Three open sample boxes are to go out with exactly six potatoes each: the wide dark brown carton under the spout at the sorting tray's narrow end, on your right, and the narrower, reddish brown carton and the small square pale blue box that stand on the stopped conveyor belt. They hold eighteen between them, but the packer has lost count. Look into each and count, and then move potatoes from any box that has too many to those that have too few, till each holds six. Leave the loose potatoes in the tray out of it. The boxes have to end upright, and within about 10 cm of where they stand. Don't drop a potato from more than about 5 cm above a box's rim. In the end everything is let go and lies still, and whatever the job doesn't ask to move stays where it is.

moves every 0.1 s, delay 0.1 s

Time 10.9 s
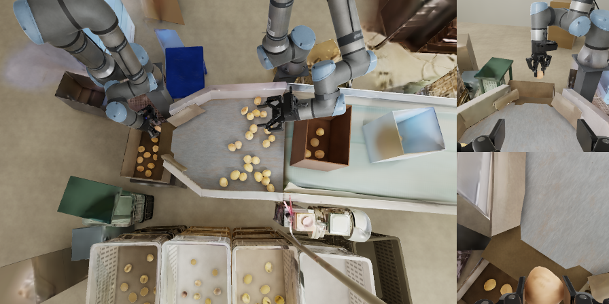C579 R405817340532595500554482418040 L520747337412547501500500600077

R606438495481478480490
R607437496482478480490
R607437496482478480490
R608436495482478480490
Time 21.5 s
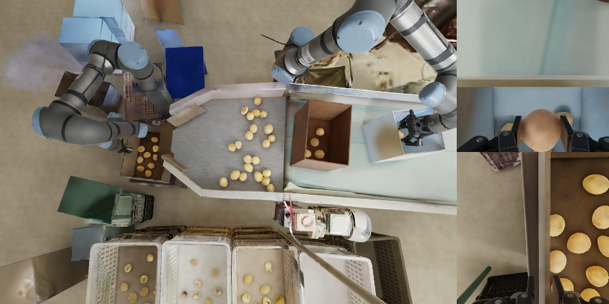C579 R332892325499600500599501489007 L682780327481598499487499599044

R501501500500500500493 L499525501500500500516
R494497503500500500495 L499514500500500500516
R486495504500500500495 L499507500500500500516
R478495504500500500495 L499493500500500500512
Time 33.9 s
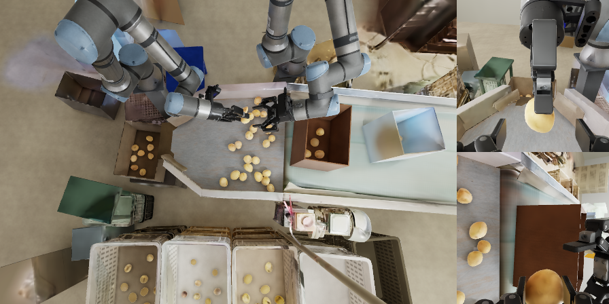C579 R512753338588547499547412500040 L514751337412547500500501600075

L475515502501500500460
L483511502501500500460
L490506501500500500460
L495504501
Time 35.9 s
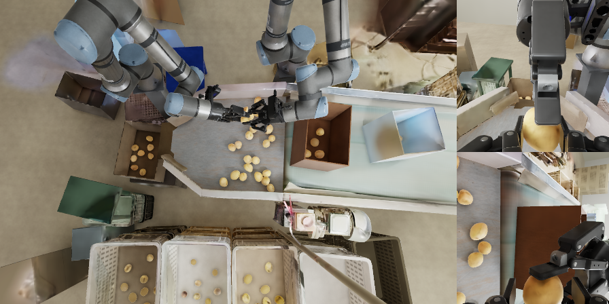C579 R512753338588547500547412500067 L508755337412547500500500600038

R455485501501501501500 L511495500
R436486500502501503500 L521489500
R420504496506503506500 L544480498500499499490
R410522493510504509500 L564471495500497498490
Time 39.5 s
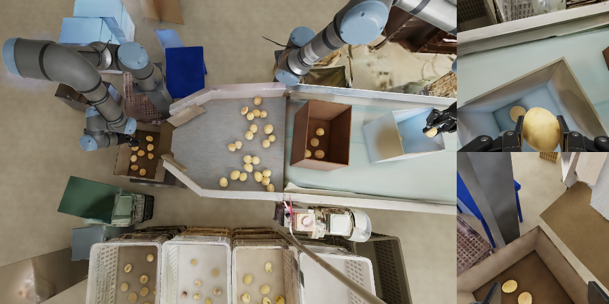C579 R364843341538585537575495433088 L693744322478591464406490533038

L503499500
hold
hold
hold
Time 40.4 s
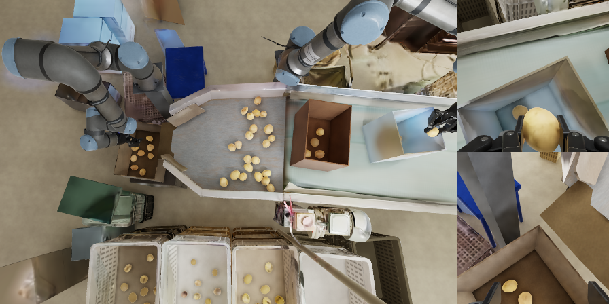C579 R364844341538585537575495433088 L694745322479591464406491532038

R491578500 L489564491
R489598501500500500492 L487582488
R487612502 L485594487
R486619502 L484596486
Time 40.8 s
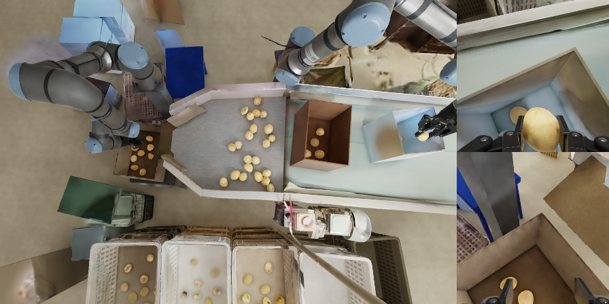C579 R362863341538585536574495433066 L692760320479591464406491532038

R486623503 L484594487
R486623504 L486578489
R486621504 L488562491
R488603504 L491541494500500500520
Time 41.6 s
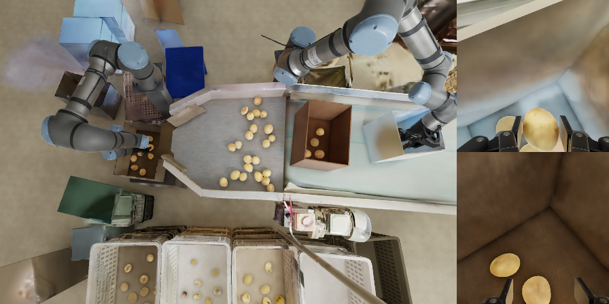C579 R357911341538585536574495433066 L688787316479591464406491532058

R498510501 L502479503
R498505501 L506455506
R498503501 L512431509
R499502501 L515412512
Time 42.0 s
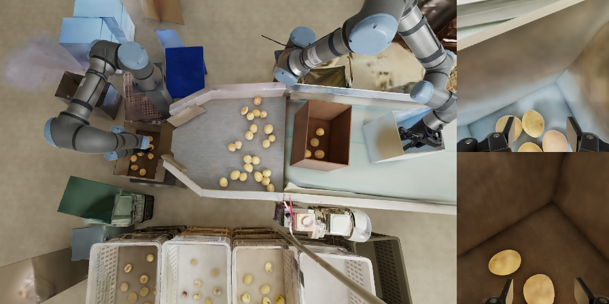C579 R357913341538585536574495433066 L689782317478591464406490532058

L517400513
L517396514
L516396514
L513411513
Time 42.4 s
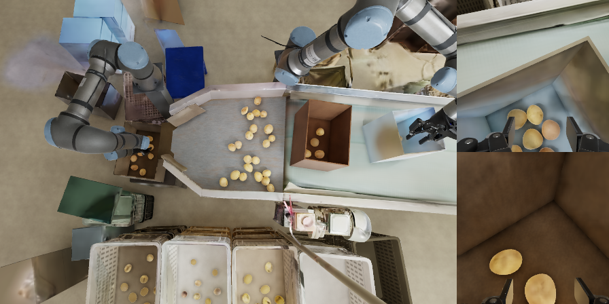C579 R356914342538585537575495433066 L693759320478591464406490532058

L511426511
L507449508
L504468505
L502481503
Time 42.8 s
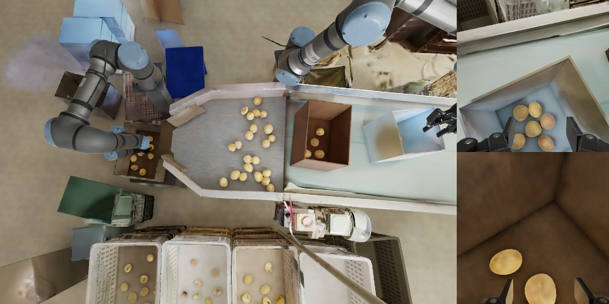C579 R356914342538585537575495433066 L696743322478591464406490532058

L501490502
L501494501
L500496501
L500497501
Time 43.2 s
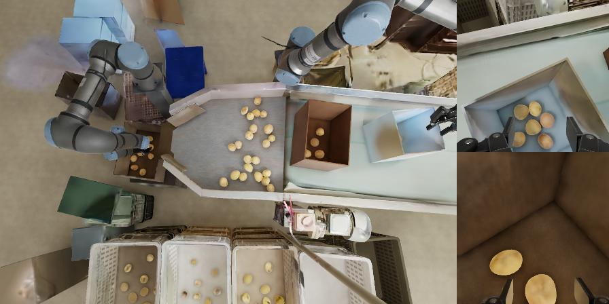C579 R356913342538585537575496433066 L696741322478591464406490532058

L500498500
hold
hold
hold
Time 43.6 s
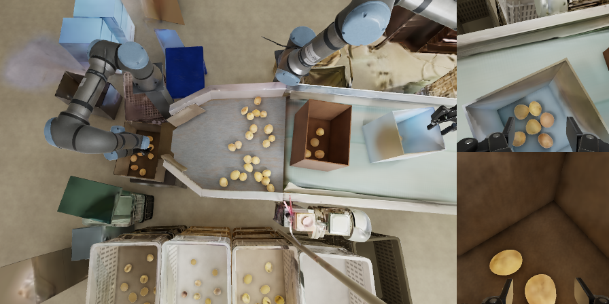C579 R356913342538585537575495434066 L696740322478591464406490532058

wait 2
R500511501
R501521501
R501530501
R501535502
R501535502
R501534502
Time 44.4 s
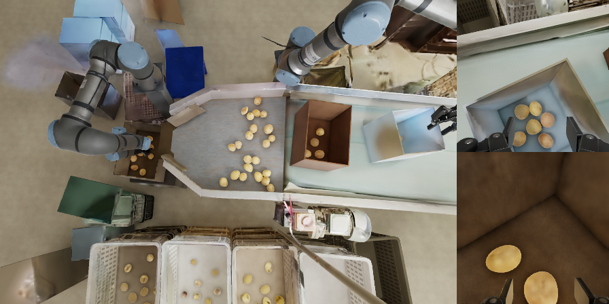C579 R356920341538585536575495434066 L696740322478591464406490532058

R501526502500500500460
R501518502500500500460
R501511502500500500460
R501506502
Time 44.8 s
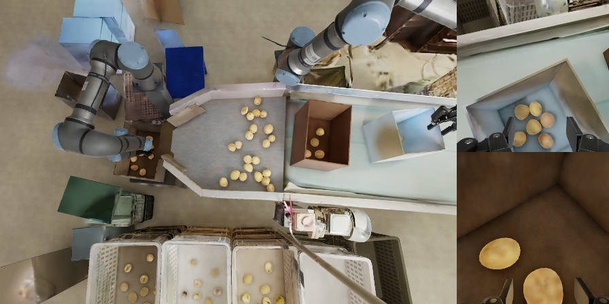C579 R357926341538585536575495434051 L696740322478591464406490532058

R501503502500500500460
R501502502500500500460
R500488502500500500460
R500477502500500500460
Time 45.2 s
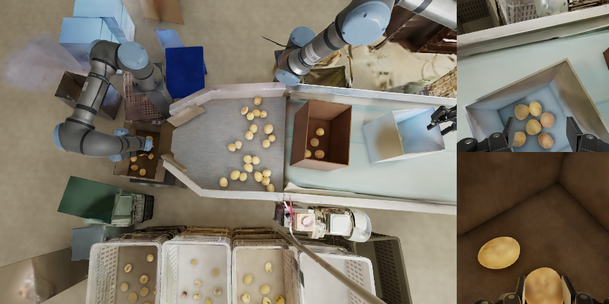C579 R357926342538585536575495434041 L696740322478591464406490532058

R501453502
R502432500
R504414500
R507402500
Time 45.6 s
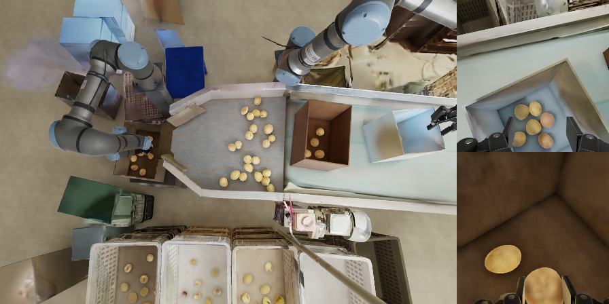C579 R357915342538585536575495434041 L696740322478591464406490532058

R509395500
R510391500
R511389501
R511388501
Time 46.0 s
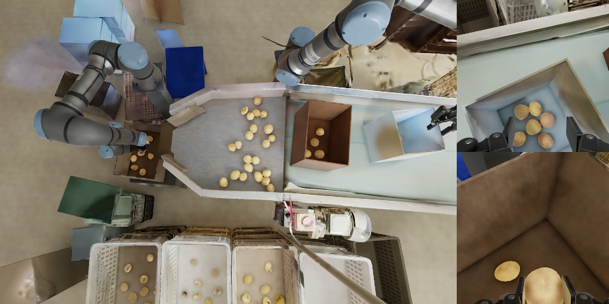C579 R359890341538585536575495434041 L696740322478591464406490532058

R511388501
R512388501
R511393502
R511397502
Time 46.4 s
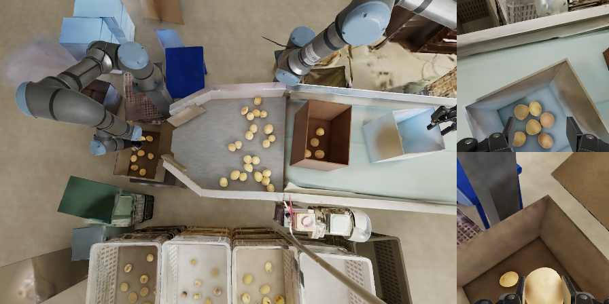C579 R361863341538585536575495434041 L696740322478591464406490532058

R509413502
R508429502
R506452502
R504470502
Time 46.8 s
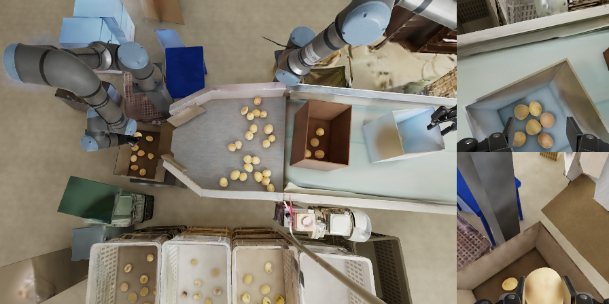C579 R363843341538585536575495434041 L696740322478591464406490532058

R502484502
R501492502
R500496502
R500498502
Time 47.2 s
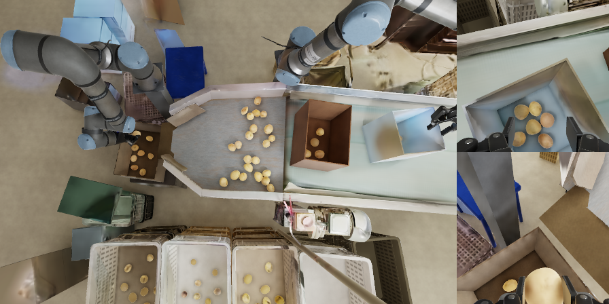C579 R364839341538585536575495434041 L696740322478591464406490532058

hold
hold
hold
hold
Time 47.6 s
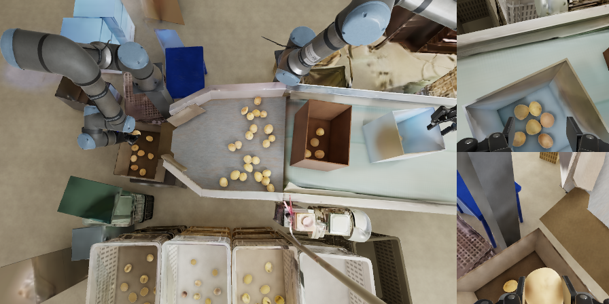C579 R364839342538585536575495433041 L696740322478591464406490532058

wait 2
R511494496501501500490
R521487493501502501490
R543474486502504502490
R561463481503506504490
R577454477503508505490
R588448474504510506490
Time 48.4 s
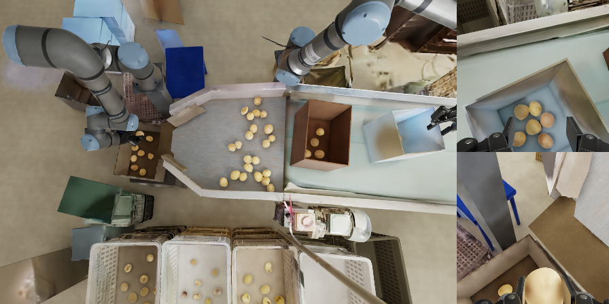C579 R374833338537585536572498431041 L696740322478591464406490532058

R594444473504510506490
R598442473504511506490
R600441474504511506490
R602440474503511506490
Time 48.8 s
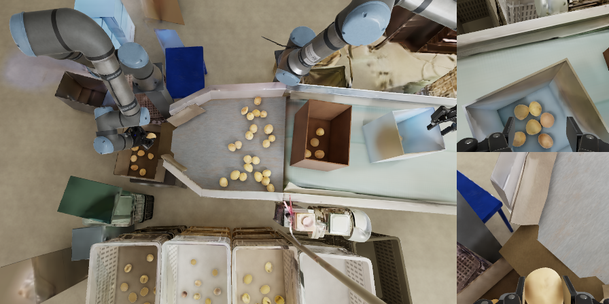C579 R397819332536586536566504425041 L696740322478591464406490532058

R603441479503511506490
R605442483504511506490
R606443490504511506490
R608445495504511506490
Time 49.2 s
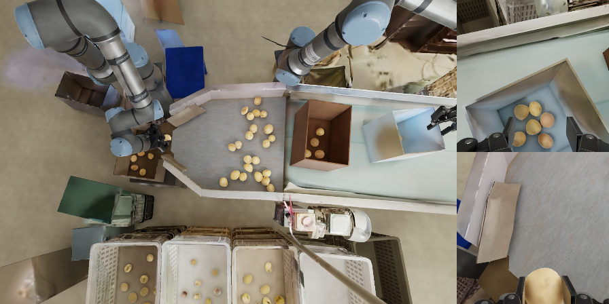C579 R421806327535587535558509419041 L696740322478591464406490532058

R609447501504511506490
R610448506504510506490
R610449509504510506490
R610450511504510506490
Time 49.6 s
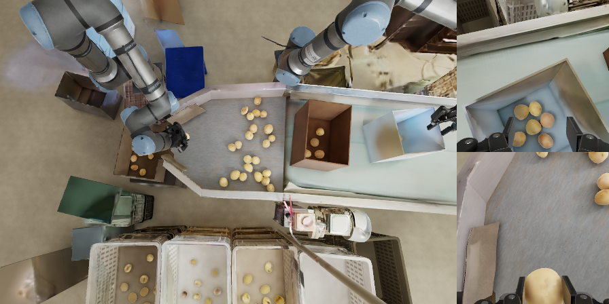C579 R447793328533588535550515415041 L696740322478591464406490532058

R610451513504511506490
R610451513503511506490
R610451514503511506490
R610453513503511506490
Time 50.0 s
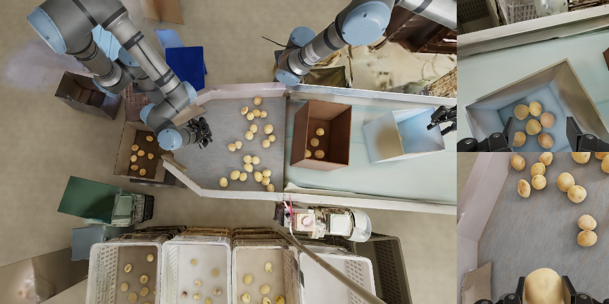C579 R473781331532588535541520411041 L696740322478591464406490532058

R610453513504511506490
R610453513504511506490
R610453513504511506490
R609453513504511507490
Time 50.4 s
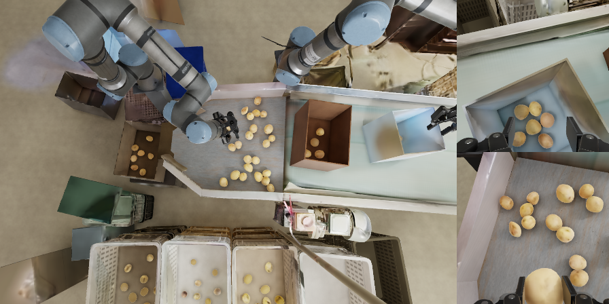C579 R499770334531589534532524408041 L696740322478591464406490532058

R609454513503511507490
R609454514503510507490
R609454514503510507490
R609454514504510506490
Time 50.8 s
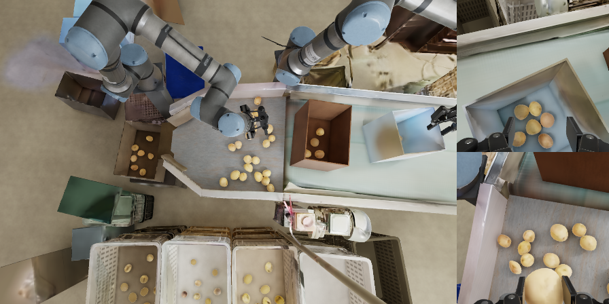C579 R525759338529589534522529407041 L696740322478591464406490532058

R611457513504511506490
R612460512504511506490
R614467510504511507490
R615473509503511507490
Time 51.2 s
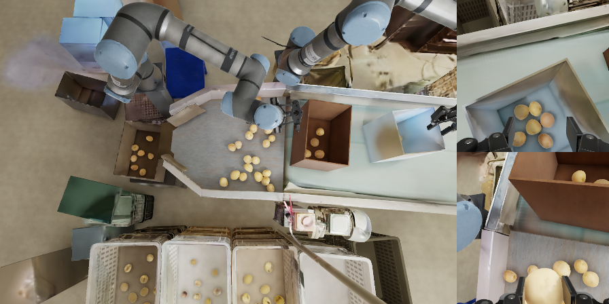C579 R552748341528589535513533406041 L696740322478591464406490532058

R613483507503511507490
R610490506503511507490
R593497505503509505490
R577502504502507504490
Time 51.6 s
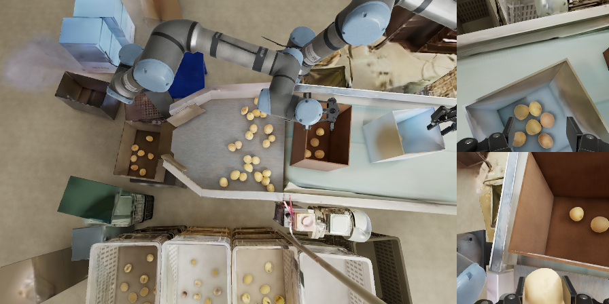C579 R579743343526590535502536407041 L696740322478591464406490532058

R551504503501505503490
R531505502501503502490
R517504501
R508503501
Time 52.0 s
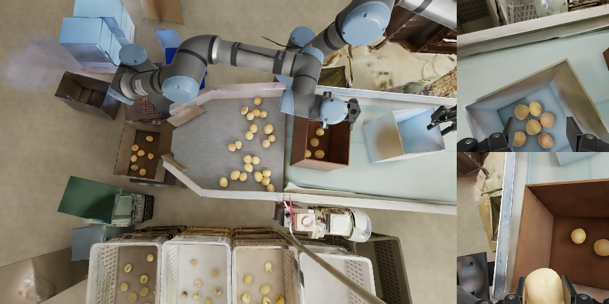C579 R591744344525590535498537407041 L696740322478591464406490532058

R504503501
R502502501
R501502501
hold
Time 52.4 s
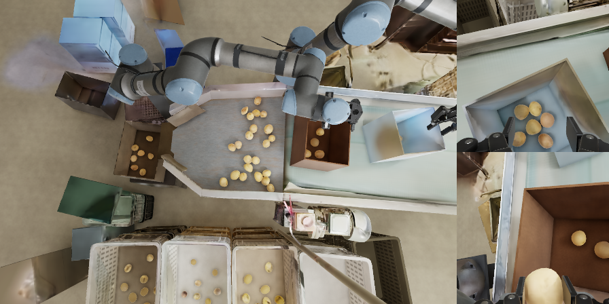C579 R592744344525590535497537407041 L696740322478591464406490532058

hold
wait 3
R500512498500500501490
R501524497500499502490
R503549496500499504490
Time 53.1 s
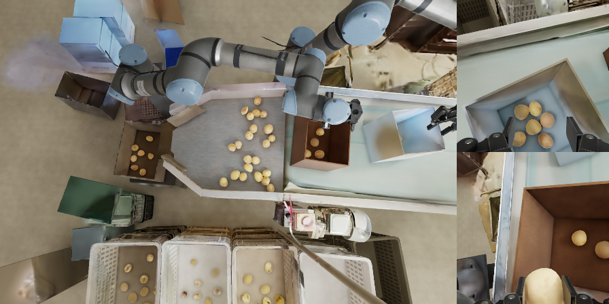C579 R592745344525590535497537407041 L696740322478591464406490532058

R504572494501499506490
R505591492501499508490
R505604491502498509490
R505606490502498509490
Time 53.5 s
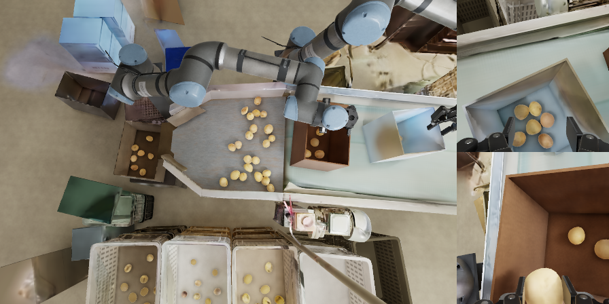C579 R593763343520591536496537407041 L696740322478591464406490532058

R505605490502498509490
R504586492501499507490
R504569493501499505490
R502546495501500503517
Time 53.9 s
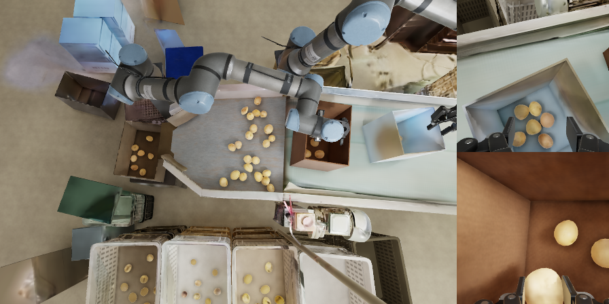C579 R594786341512592538495538408041 L696740322478591464406490532058

R502528496500500502517
R501515497500500501517
R501507498500500500517
R500490499500500499515
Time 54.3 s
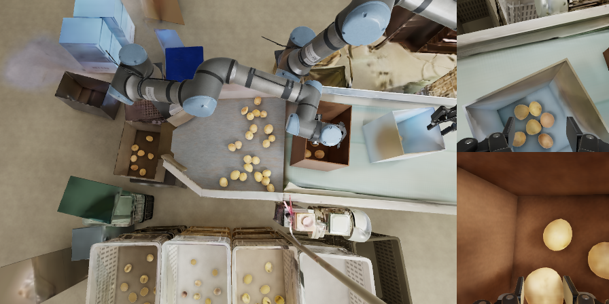C579 R595793341511592538494539408058 L696740322478591464406490532058

R499476501500500498500
R498448503500501496500
R498422505499501494500
R497401507499502492500
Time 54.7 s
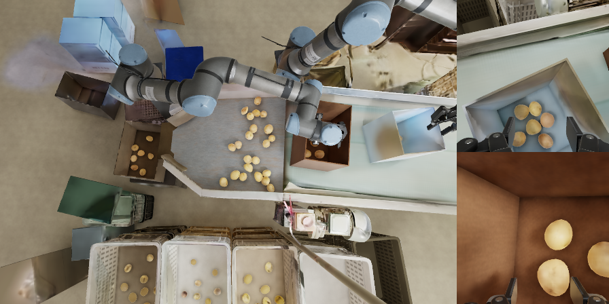C579 R594787341513592537495538408058 L696740322478591464406490532058

R497388509499502491500
R497384510499502490500
R496383511499502490500
R497398509499501491500
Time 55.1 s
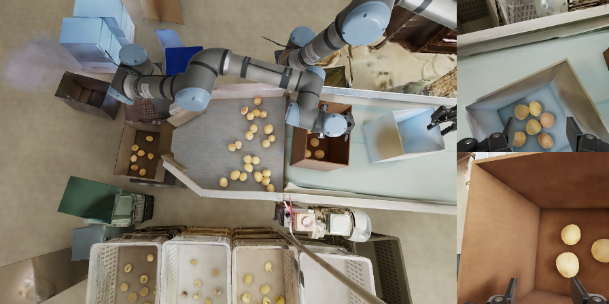C579 R594762342520591536496538407058 L696740322478591464406490532058

R497414508499501493500
R498440506500501495500
R499461505500500497500
R499476504
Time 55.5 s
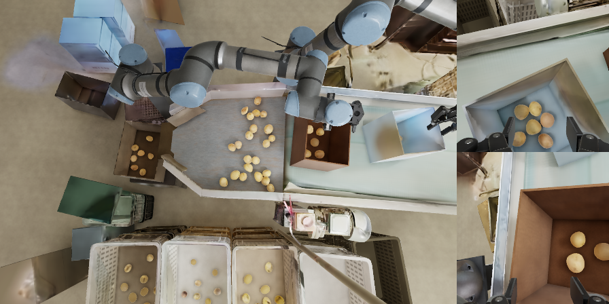C579 R593744344525590535497537407058 L696740322478591464406490532058

R499486503
R500491502
R500494502
R500494502
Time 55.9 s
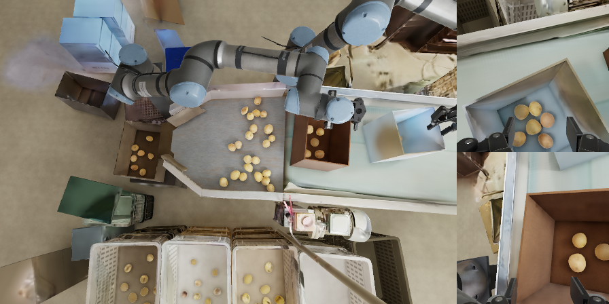C579 R593741344525590536498537407058 L696740322478591464406490532058

R500497501
hold
hold
hold
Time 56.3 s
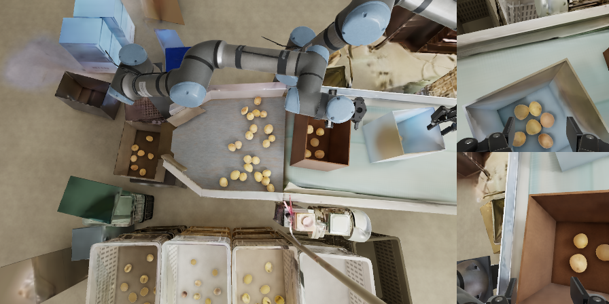C579 R593740344526590536498538407058 L696740322478591464406490532058

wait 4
R487502499500500500507
R475502499499500500507
R449505497498500501522
R427507495498500501522
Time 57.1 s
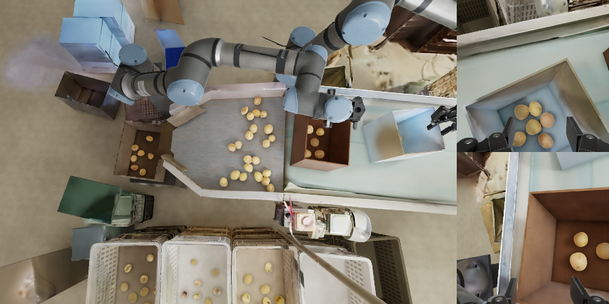C579 R590740344526590536498537407065 L696740322478591464406490532058

R408514493497500502523
R395519492496500502522
R389527492496500502509
R386533491496500502507
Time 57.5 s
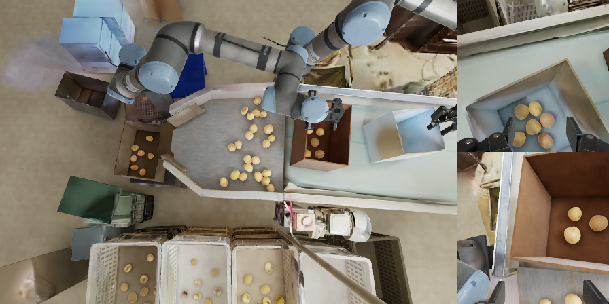C579 R568743342524591534498535406087 L696740322478591464406490532058

R386539490496499502500
R387543489496499502500
R388546489496499502500
R389547489496499502500
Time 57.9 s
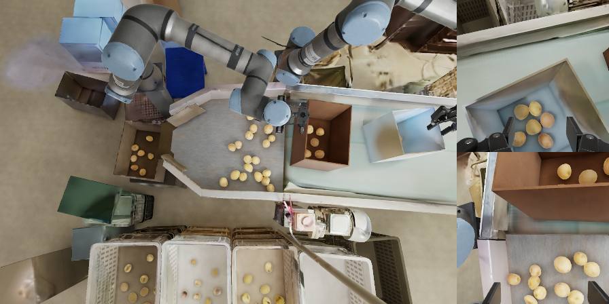C579 R542752339523592531498532405088 L696740322478591464406490532058

R390548489496499502500
R390548489496500502500
R390548489496500502500
R390548488496500502500
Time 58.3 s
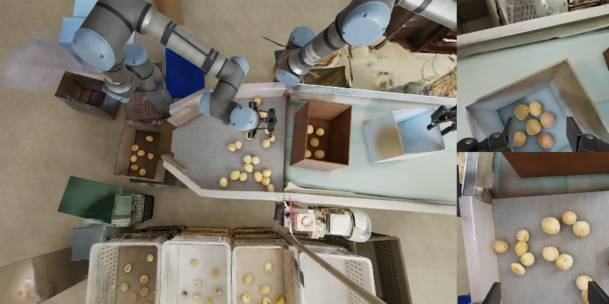C579 R516763336521594528498529404088 L696740322478591464406490532058

R390548488496499502500
R390549488496499502500
R391549489496499502500
R391549489496499502500
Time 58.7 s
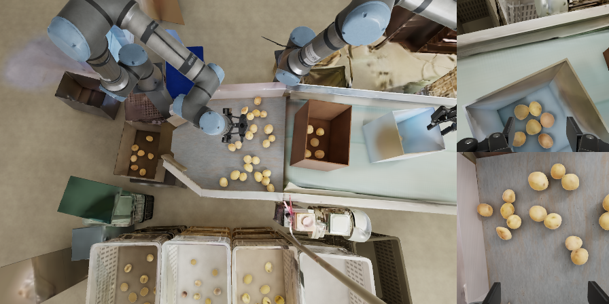C579 R489775333520595525498526403088 L696740322478591464406490532058

R391548489496499502500
R391548489496499502500
R391548489496500502500
R391548489496500502500
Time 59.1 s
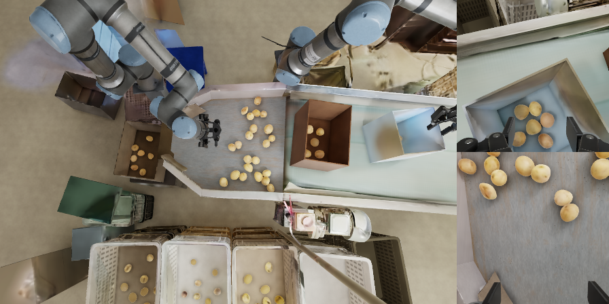C579 R464786329519596522499523403088 L696740322478591464406490532058

R391549491496500502500
R391549492497499502500
R391551494497499502500
R392552496497499502500
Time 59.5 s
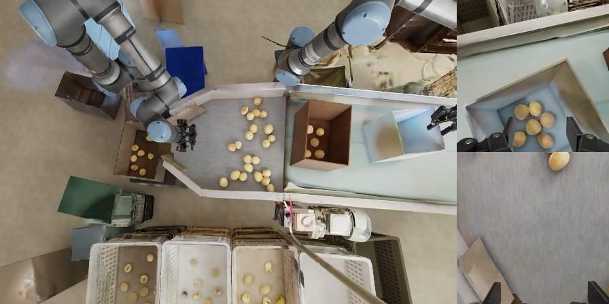C579 R438798326518597519499520402088 L696740322478591464406490532058

R392554500496499502500
R393555503496499502500
R394557506496499502500
R394558508497500502500
